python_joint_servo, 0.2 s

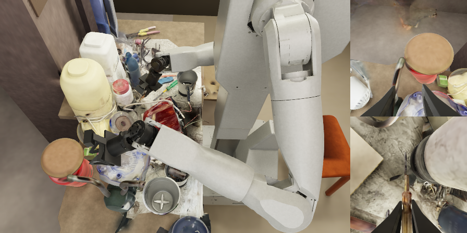R joints 14 -3 15 104 64 -40 55, 437 -84 76, 40 16 -90, 79 -56 25, 13. L joints -14 51 0 -123 71 36 -41, 539 384 355, 82 11 -57, 13 -99 0, 36. Camera 270 739 1152, 1 -54 -84, -100 -2 0
right.servo_j([0.248, -0.046, 0.253, 1.810, 1.109, -0.697, 0.958])
right.gripper.move(0.013)
left.servo_j([-0.243, 0.883, 0.000, -2.143, 1.246, 0.621, -0.721])
left.gripper.move(0.036)

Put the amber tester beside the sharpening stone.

right.servo_j([0.252, -0.099, 0.248, 1.853, 1.101, -0.666, 1.027])
right.gripper.move(0.000)
